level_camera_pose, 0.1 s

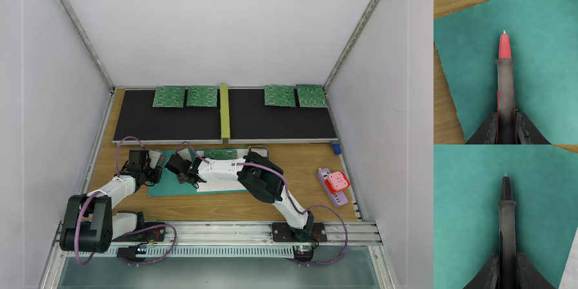R -130 933 421, -22 84 49, 91 0 41, 12. L -261 933 422, 16 83 53, 96 0 -29, 12. Camera 950, 0 86 51, 100 0 0
R467733355478584549591500541012 L435733355516583553596500471012

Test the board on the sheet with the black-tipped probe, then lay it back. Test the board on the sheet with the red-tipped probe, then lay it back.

R474722352485592537593501536000 L435731349515590541596496473000
